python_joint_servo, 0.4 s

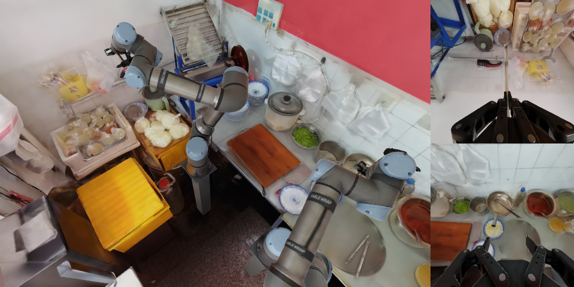R joints -72 -55 -112 -77 81 16, 379 -368 412, 46 -2 -89, -2 -100 1, 88. L joints 46 -65 -95 -68 56 212, -97 795 586, 0 78 -62, -100 -1 0, 6. Camera -339 -279 1207, 36 45 -82, 78 -63 0
right.servo_j([-1.262, -0.951, -1.963, -1.347, 1.413, 0.288])
right.gripper.move(0.088)
left.servo_j([0.796, -1.137, -1.665, -1.191, 0.980, 3.697])
left.gripper.move(0.006)

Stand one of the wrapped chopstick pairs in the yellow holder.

left.servo_j([0.976, -1.432, -1.632, -0.798, 0.729, 3.712])
left.gripper.move(0.000)
